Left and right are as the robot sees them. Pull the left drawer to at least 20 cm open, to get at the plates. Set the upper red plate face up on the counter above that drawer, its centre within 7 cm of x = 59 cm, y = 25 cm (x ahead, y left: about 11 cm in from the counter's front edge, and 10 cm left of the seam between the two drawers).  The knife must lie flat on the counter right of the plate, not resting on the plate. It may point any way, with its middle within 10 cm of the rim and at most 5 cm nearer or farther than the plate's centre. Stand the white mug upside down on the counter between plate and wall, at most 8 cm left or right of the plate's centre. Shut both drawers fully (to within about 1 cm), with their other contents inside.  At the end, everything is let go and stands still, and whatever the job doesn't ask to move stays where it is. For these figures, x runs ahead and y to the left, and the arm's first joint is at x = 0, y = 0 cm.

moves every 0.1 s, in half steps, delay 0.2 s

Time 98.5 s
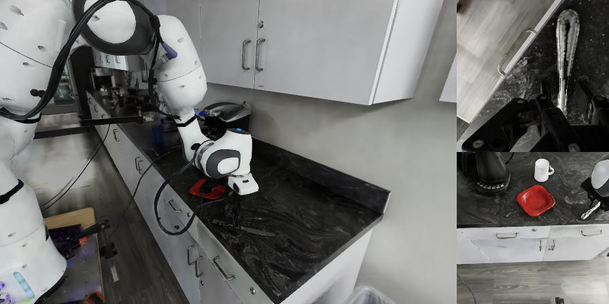C521 R508635410497600499531502595034e446482368

R506500499
R504502500503500497466
R502502499501500497466
R499502498501500497469
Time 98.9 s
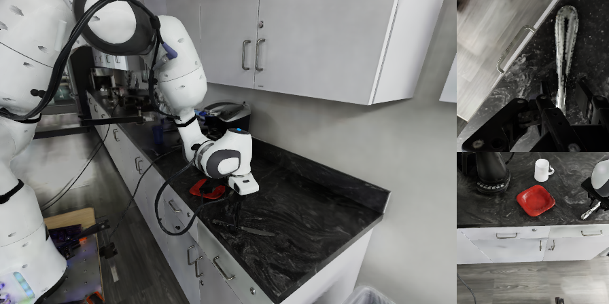C521 R508635410498600499531501595034e446482368

R497500497500500500479
R495498498500500500488
R495498498500500500488
R495498498500500500488
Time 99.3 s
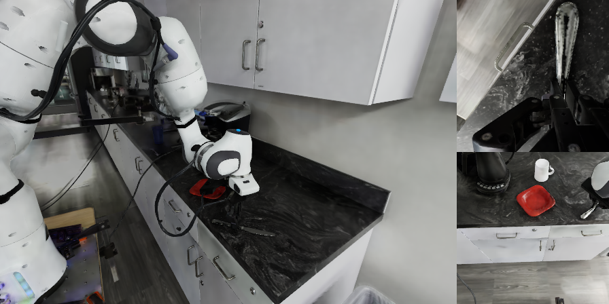C521 R509635410500600500531500595012e446483368

R495498498
R495498498
R495498498
R495498498
R495498498
R495498498
R497498499
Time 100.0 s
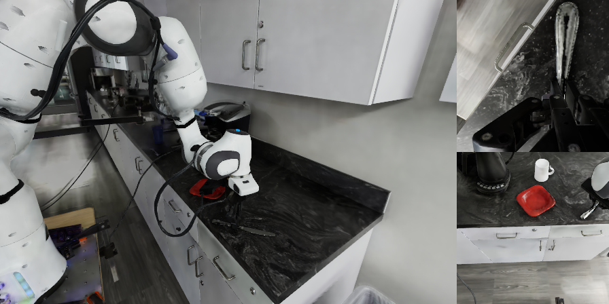C521 R509635410500600500531500595012e446483368

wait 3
R499484498
R499468498
R498446505500496500490
R498424514500492500490
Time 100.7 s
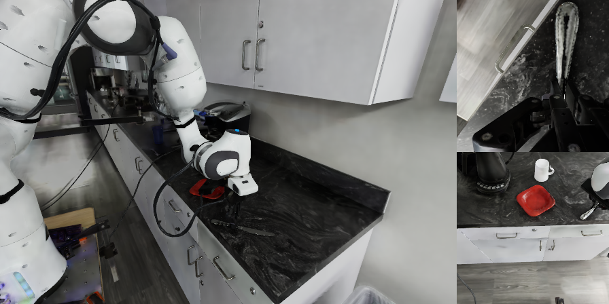C521 R508635410500600500531500595012e445482368

R488428532499480503490
R479440547499468503490
R474462563499454503490
R470480573497446503490
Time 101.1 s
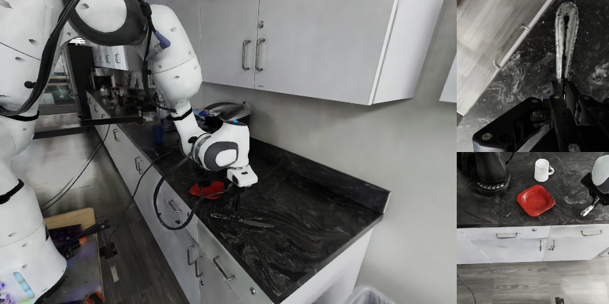C521 R508628413501600501527499596012e442478368

R470490579497442503490
R474494587497440503490
R481496590499438503490
R486500590499438503490
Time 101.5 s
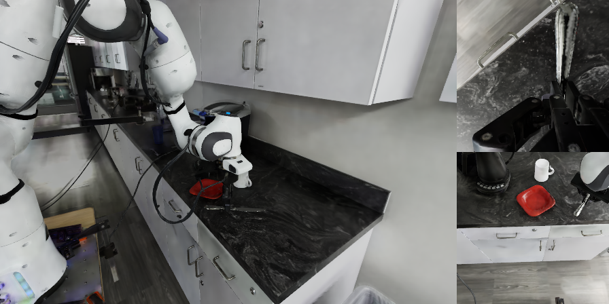C521 R502625424501600500503500600012e439477369

R499504566499454503490
R504512557499462503490
R506518552499464503490
R510518542500472504490
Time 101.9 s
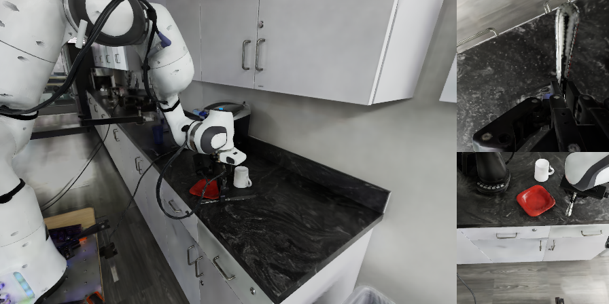C521 R497624435501600500480500598012e439478372

R512526532500480504490
R516532521500486504490
R518534516499490503490
R518528516499492503490
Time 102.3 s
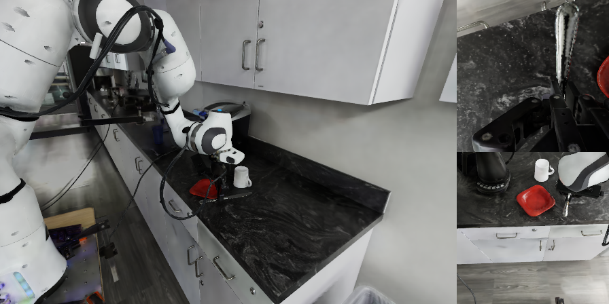C521 R495626440501600500468500595012e441480374

R520526515499492503490
R522522514500494500490
R524522513
R523522512
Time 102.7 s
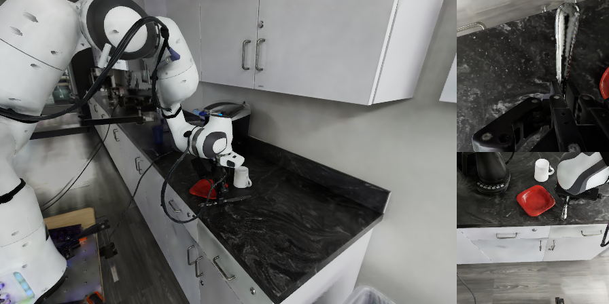C521 R494630440499600500466500594012e443483375

R524524513
R523522516
R523516516
R524512518
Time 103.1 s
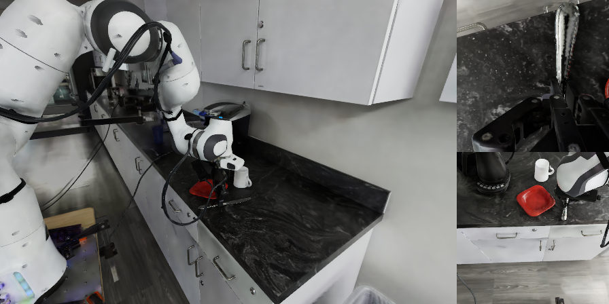C521 R494633440499600498465501594012e443484376

R524508518
R525506517
R523504516
R523504516
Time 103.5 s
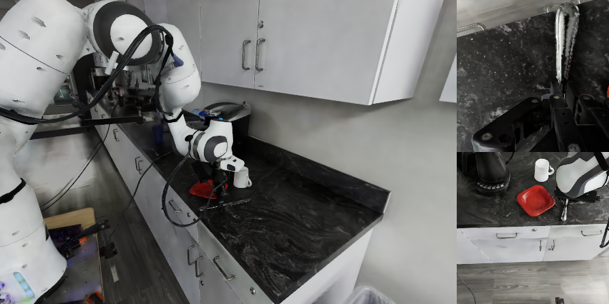C521 R494634440499600498465501594012e444485377

R519506513
R513506509
R507504506
R503502503
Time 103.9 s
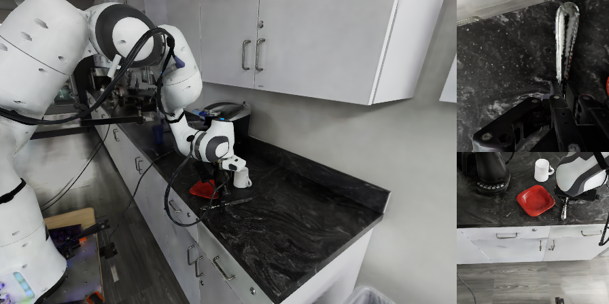C521 R497634441500600499465501594012e445486377

hold
hold
R497496499
R497498497
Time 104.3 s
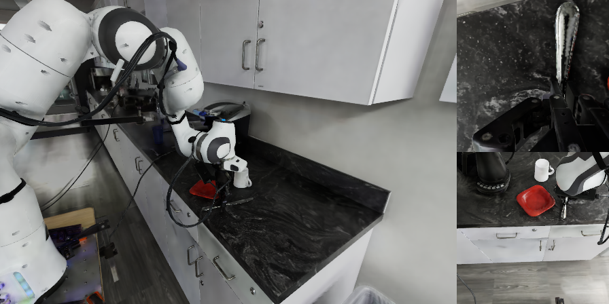C521 R498635442500600500464500593012e445488378

R497498497
R497498497
R497498497
R497498497
R497498497
R497498497
R497498497
R497498497
R497496497
R499496498
R499496498
R499496498
R499496498500500500522
R499496498500500500522
R499496498500500500522
R499500498500500500513
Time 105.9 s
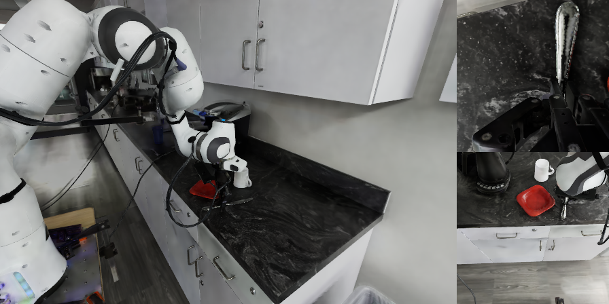C521 R497635442500600500464500593016e445487377

R497502499501500502505
hold
hold
hold
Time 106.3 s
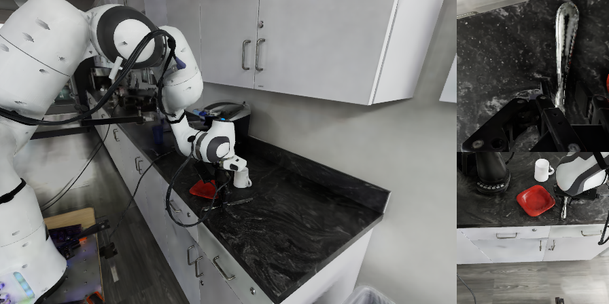C521 R497634442500600500464500593034e445487377

hold
hold
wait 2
R499490503
R500478504
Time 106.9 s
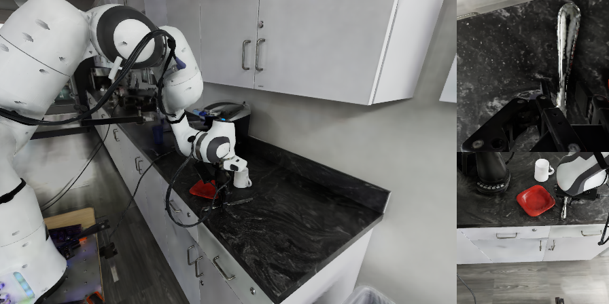C521 R497634441500600500464500593034e445487377

R498450501
R496424495
R481396478497500499540
R466376458494500501540
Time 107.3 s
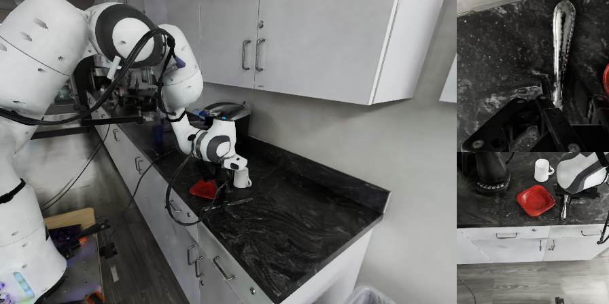C521 R498632443500600502464498593034e444485376

R452376443494500501540
R443380432492500501540
R443398432494500501534
R447414436494500501525
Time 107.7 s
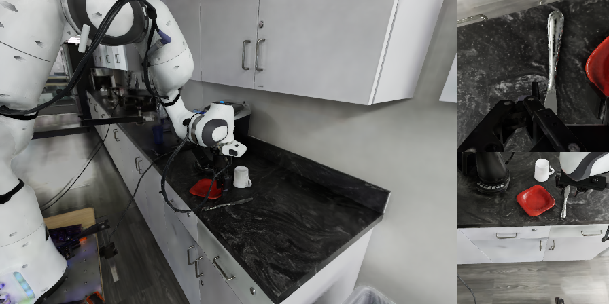C521 R496619441500600503464497593054e439477371

R456434447494500501517
R465450457494500501508
R476468471494500501500
R485480481
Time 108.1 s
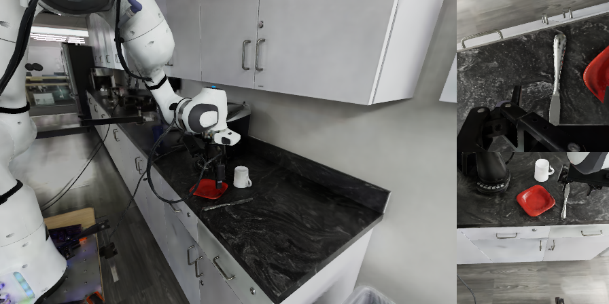C521 R490606434500600502464498593088e427467365

R490486487
R493490490
R495490494
R498490495
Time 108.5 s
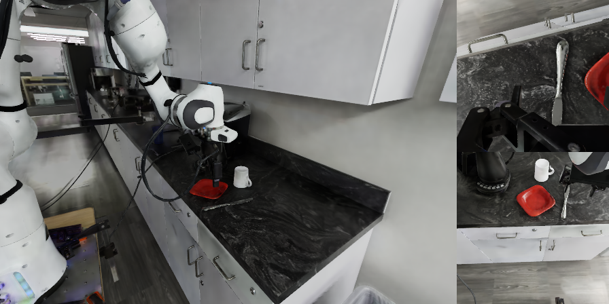C521 R487603431501600501464499593088e423464364

R499492498
R500494500
hold
hold
